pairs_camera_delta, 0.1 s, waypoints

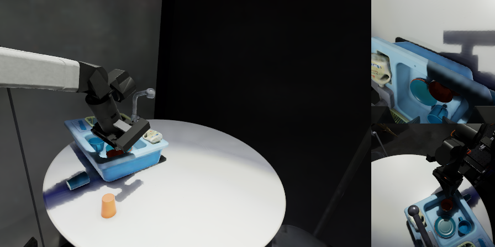R -234 44 577, 1 65 76, -55 64 -53, 34. Camera 431, 13 -92 -36

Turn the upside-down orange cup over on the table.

position x=+0 y=+18 z=-47 rotation rx=-1.2 ry=-6.0 rz=+3.0 grip=+18
